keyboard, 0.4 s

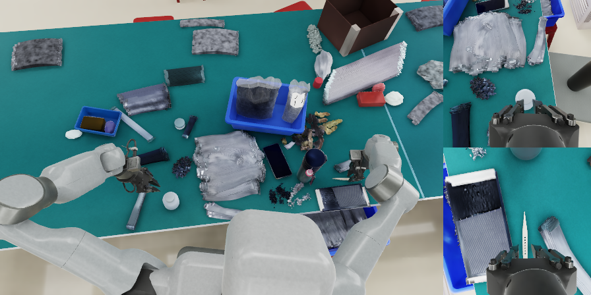R 595 1366 546, 0 100 0, 2 0 100, 28. L -217 1184 427, 42 91 3, 8 0 -100, 20. Camera 1384, 2 89 45, 100 -2 0

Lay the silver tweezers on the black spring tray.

R> f6
